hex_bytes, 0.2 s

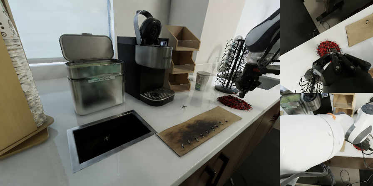R 542 259 577, -2 100 1, -100 -2 -8, 4. Camera 331, 2 42 91, 100 -4 0

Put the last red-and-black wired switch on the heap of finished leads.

805806808800800800FED
